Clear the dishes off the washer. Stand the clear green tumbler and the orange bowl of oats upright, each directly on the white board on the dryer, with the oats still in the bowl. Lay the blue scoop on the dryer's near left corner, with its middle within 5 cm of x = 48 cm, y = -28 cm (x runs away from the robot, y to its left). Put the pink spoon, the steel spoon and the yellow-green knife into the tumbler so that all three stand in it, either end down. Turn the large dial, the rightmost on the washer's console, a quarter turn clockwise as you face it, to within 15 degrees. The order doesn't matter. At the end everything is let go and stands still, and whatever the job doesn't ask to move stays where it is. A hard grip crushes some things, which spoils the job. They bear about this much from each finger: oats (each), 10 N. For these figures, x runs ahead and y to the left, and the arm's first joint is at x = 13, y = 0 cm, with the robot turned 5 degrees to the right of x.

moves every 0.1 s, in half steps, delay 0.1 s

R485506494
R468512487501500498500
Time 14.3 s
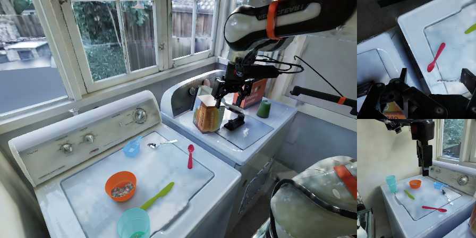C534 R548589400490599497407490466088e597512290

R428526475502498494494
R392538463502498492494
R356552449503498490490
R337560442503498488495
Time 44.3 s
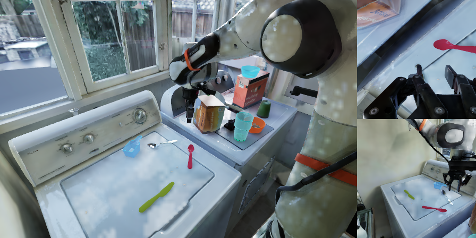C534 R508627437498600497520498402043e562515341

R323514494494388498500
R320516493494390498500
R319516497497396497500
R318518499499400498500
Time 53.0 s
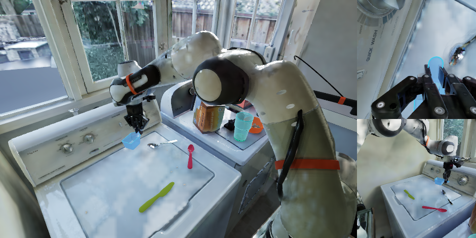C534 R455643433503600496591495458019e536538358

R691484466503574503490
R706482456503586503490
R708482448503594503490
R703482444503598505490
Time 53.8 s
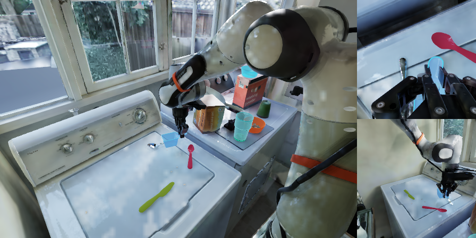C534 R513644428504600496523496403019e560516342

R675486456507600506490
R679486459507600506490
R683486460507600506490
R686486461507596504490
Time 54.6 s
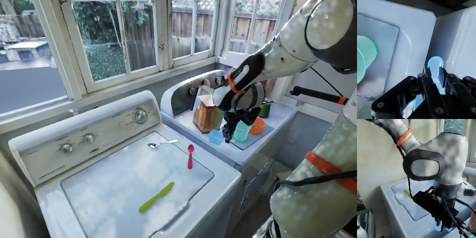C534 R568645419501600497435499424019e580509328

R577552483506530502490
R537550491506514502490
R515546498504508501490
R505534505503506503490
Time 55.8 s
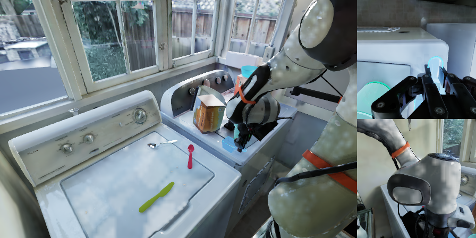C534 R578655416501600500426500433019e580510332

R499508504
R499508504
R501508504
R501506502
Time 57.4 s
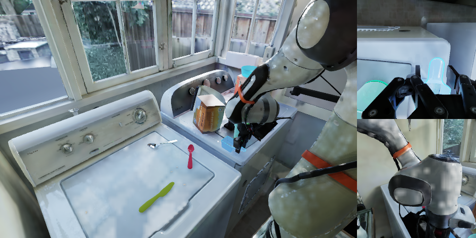C534 R577653418500600500427500431048e580510331

R371416526501460502500
R337450529499440502500
R322478531498428501500
R320492537496420501494
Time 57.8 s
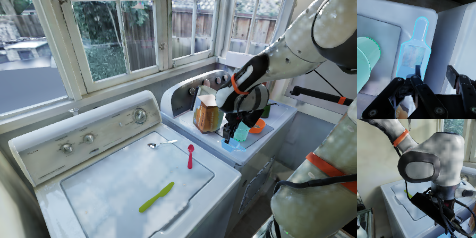C534 R556643422498600502447501415048e578509328

R325498544496416501494
R328500549496414501494
R325500553496414501500
R325500553495416503500
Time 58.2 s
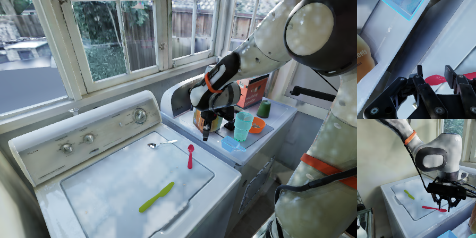C534 R529643427497600502488501401042e569512335

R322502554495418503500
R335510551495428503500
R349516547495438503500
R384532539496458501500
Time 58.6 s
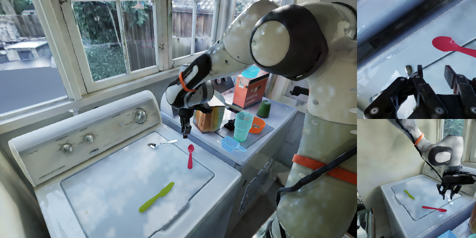C534 R504645433495600500526502403042e558518344

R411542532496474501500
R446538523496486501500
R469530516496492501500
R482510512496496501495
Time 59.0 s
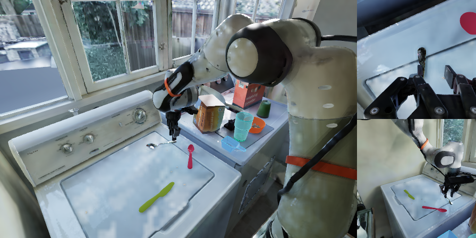C534 R494653435496600499537500407042e551523351

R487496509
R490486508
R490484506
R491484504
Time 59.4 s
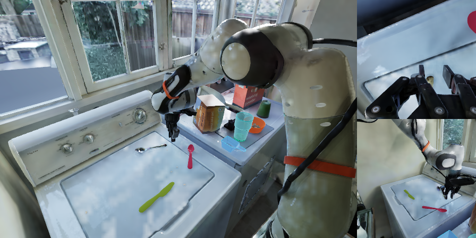C534 R494654436496600498537500407036e550525352

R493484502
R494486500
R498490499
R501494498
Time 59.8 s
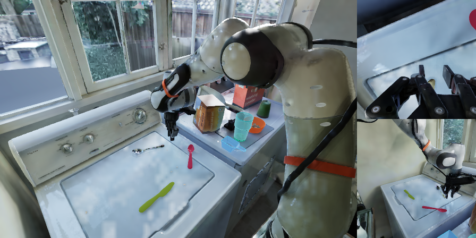C534 R492653437495600498537500407036e550525353

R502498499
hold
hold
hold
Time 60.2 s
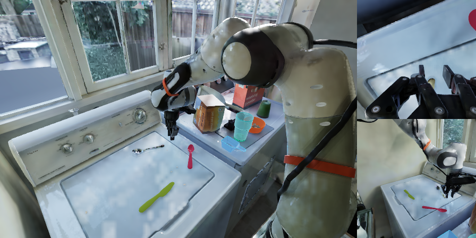C534 R492653437495600497538499407036e550525353

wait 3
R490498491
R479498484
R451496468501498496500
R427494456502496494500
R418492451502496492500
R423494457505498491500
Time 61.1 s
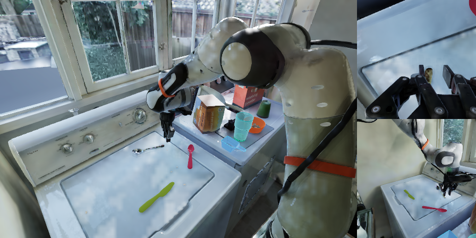C534 R484652430495600496540498409036e548525351

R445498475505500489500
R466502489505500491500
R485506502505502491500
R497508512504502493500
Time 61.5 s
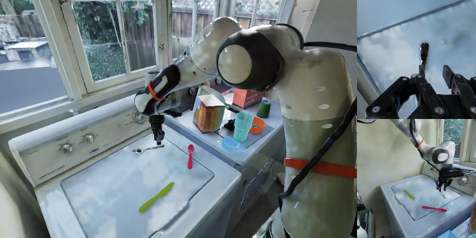C534 R476650425497600496542498409036e545525349

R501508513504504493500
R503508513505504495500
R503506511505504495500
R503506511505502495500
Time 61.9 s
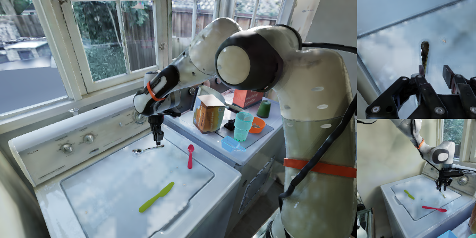C534 R476651425498600496542498409036e545526350

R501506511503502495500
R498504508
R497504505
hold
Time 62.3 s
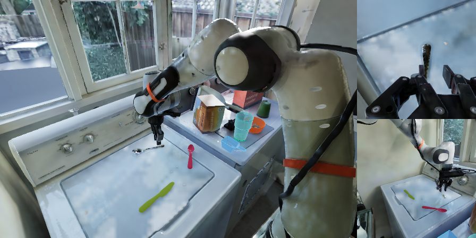C534 R476651427500600498541498409036e544526350

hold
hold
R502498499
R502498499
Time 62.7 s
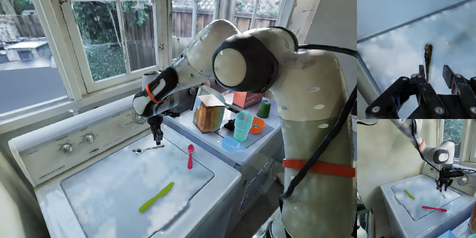C534 R476652427500600498541498409036e544527350

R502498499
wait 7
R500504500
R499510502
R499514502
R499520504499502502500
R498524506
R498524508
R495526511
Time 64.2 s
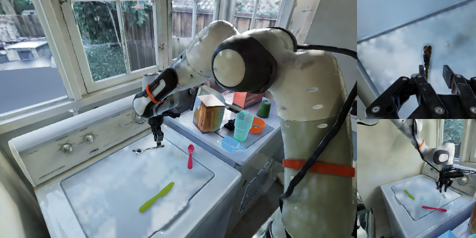C534 R476653427501600497541497409036e543527351

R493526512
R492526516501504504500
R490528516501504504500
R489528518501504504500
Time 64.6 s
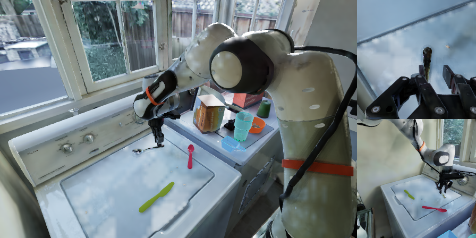C534 R477656427502600497540496409036e542529352

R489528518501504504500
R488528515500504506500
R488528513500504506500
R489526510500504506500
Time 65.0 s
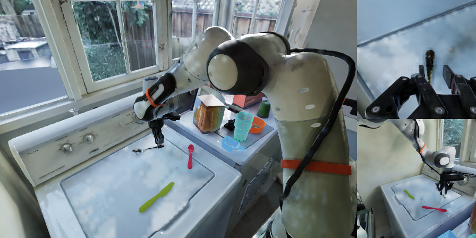C534 R477658428502600497540496408036e541530353

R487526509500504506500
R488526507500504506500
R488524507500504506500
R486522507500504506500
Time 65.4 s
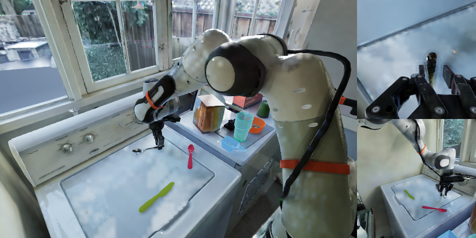C534 R477661428503600496540496408036e541531354

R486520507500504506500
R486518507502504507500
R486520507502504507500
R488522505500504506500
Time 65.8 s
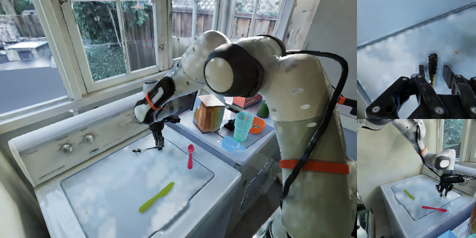C534 R477662428502600497540496408036e540532354

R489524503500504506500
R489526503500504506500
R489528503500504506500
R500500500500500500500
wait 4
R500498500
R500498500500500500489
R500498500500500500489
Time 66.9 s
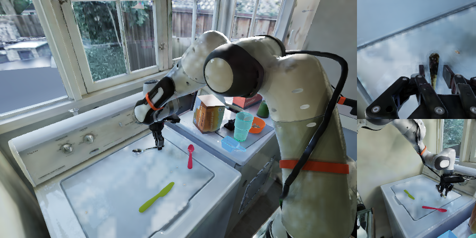C534 R477662429502600497540496408035e540532354

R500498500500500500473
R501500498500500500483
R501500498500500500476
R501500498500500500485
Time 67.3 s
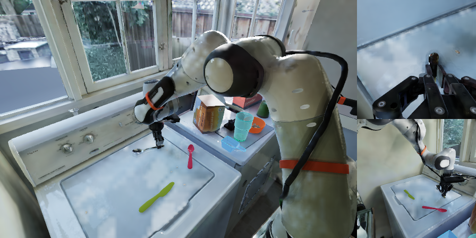C534 R477661429502600497540497408015e540532354

R501500498500500500485
R501502498500500500485
R501488498
R501476498
R501450498
R501426498
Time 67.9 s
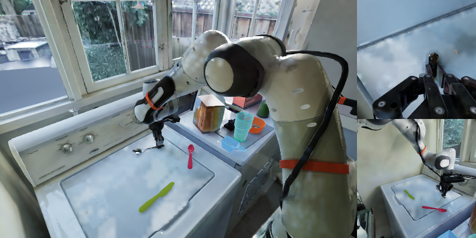C534 R477660429503600497540496409015e541531353

R498414499
R501412498
R501438498
R501464498
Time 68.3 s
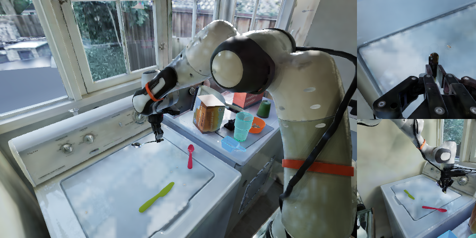C534 R477648429502600497540497409015e544527351

R502486499
hold
hold
hold
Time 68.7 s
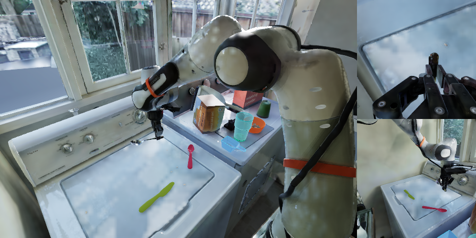C534 R477647429502600497540497409015e545526350

R516490502501500498490
R532480504503500495490
R572458511507496488490
R604434515511494480490
R640412517518492470490
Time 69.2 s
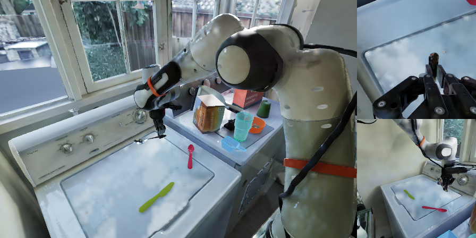C534 R484644432508600500542497409015e547524348

R661396516522490464490
R671390512526488457490
R672390508527488453490
R668394505530488450490
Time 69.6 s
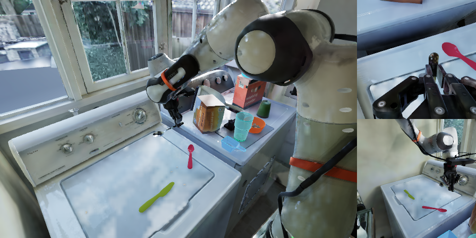C534 R509628438531594514546498411015e555517341

R664398506532488449490
R664402506533488447490
R661402508533488447490
R661404508535488447490
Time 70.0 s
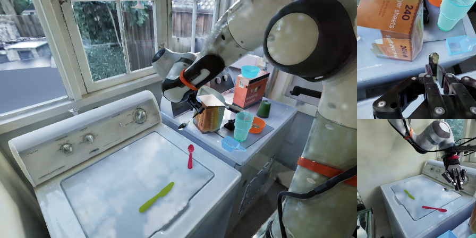C534 R535612442556577532550499414015e564512333

R661404508535488447490
R659406507534488449490
R659406507534488451490
R661408508530488456490
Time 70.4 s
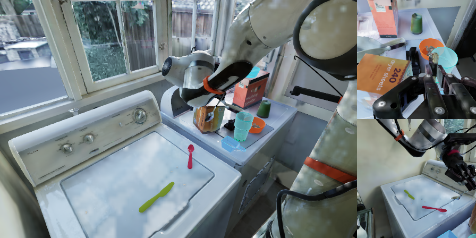C534 R560595447574548548554500416015e572509327

R663410508528488458490
R658448507524488465490
R650486505521488468490
R600560496511492480490
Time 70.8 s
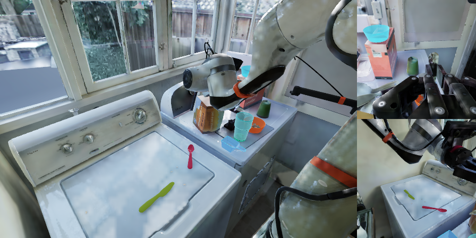C534 R586582451580522556558501418015e578508322

R554618492504494493490
R510654492498494499490
R492668500496494501490
R490660506496496501490
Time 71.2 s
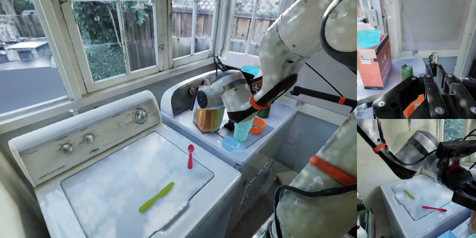C534 R594597449579516559559501419015e577509326

R492646508
R494628509
R493612511
R491588512
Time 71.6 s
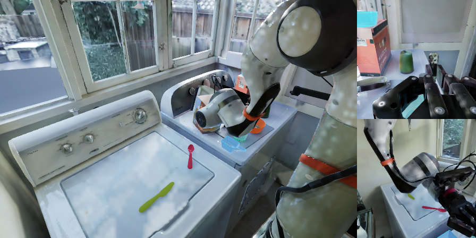C534 R594615449579516559559501420015e569512337

R490570514
R491548512495498503490
R491534510495498503490
R492524508495498505490
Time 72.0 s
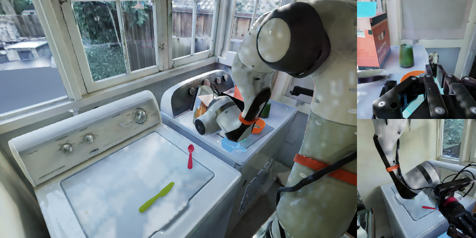C534 R594621449579515559560500420015e564515342

R492520506495498505490
R493520504495498505490
R493520502495498505490
R497518503
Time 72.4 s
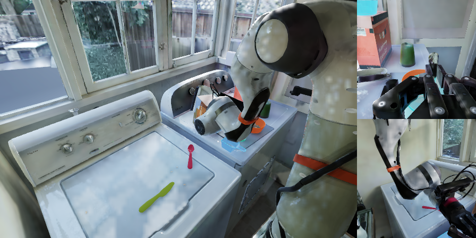C534 R593622450579516559560501420015e564515343

R499512502
R501508502
R504504501
R504500501
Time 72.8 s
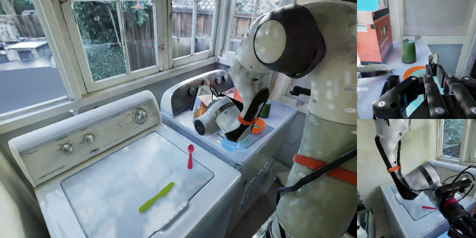C534 R592624450578518560561500421015e564515343

hold
hold
hold
hold
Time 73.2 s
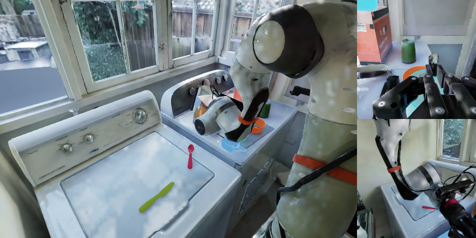C534 R593623450578518559560500420015e564515343

hold
R499500498500500500525
R499498498500500500525
R499498498500500500525
R499498498500500500516
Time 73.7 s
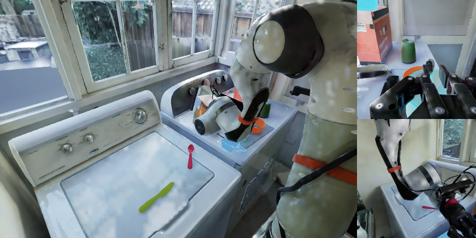C534 R593623450578518559560500420033e564515343

R487492488500500500506
R474484481
R440466455
R408448432
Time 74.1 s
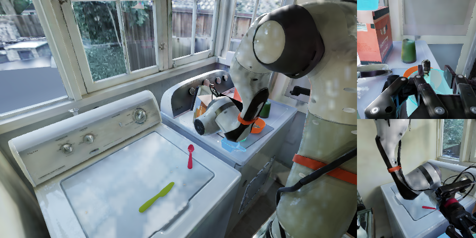C534 R590623450578519560561500420040e564515341

R384454409505516520500
R372470391510530542500
R381494396514546564500
R394510410519558575500
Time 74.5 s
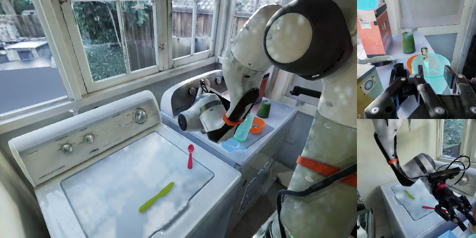C534 R571621437580532551550511414040e564513335

R410522424525568579500
R418532437528572582500
R420536442529578578500
R420536442529582576500
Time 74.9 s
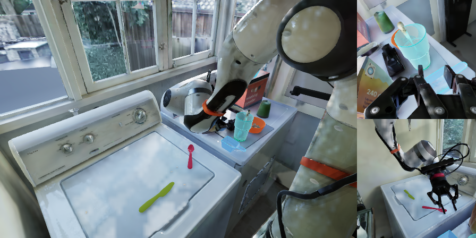C534 R557625426574561529509533406040e565511332

R424534443528588572500
R426534445527590569500
R428532444526594567500
R428532444525596562500
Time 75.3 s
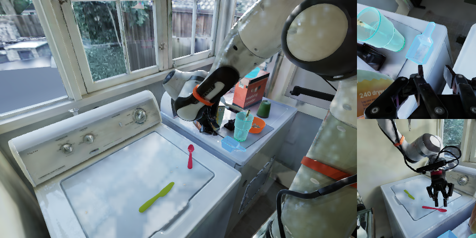C534 R544631419554584509456538419040e567511330

R429532440521600560500
R429536433518602557500
R429542425515602554500
R430544421513604551500
